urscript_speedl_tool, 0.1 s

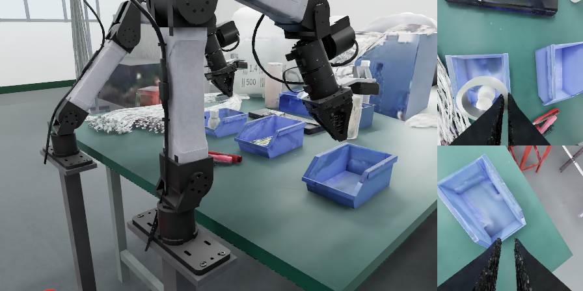R 243 210 668, 41 91 -5, 12 -11 -99, 21. L 34 219 1144, 37 93 2, 57 -21 -80, 8. Camera 357, 0 33 94, 100 0 0

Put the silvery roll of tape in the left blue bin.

speedl(in_tool([0.000, 0.000, 0.000, 0.00, 0.00, 0.00]), a=5) # right
rq_move(196) # right
speedl(in_tool([0.043, -0.045, 0.030, -0.07, -0.01, -0.11]), a=5) # left
rq_move(246) # left
